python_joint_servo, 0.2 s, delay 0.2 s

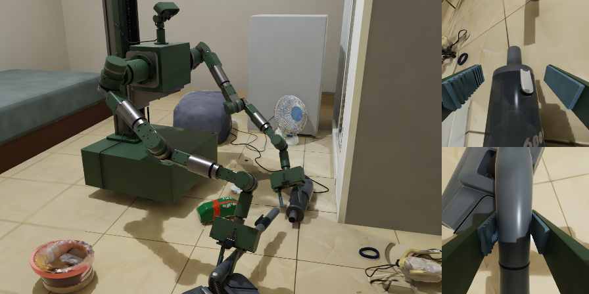R joints 155 -67 -128 -24 11 86 89, 684 -656 127, -9 -53 -84, -100 7 6, 38. L joints -133 -110 127 -21 -55 29 93, 752 -57 87, 35 -64 -68, -90 -4 -43, 86. Torso joints 135. Base. Camera 1083 -1607 918, -37 86 -34, 92 40 0
right.servo_j([2.704, -1.168, -2.235, -0.420, 0.197, 1.498, 1.553])
right.gripper.move(0.038)
left.servo_j([-2.319, -1.924, 2.213, -0.358, -0.960, 0.514, 1.623])
left.gripper.move(0.086)
torso.move(0.135)
base.move(0.000, 0.000, 0.000)

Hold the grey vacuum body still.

right.servo_j([2.712, -1.182, -2.181, -0.406, 0.143, 1.501, 1.533])
right.gripper.move(0.018)
left.servo_j([-2.370, -1.947, 2.172, -0.282, -1.005, 0.507, 1.686])
torso.move(0.117)
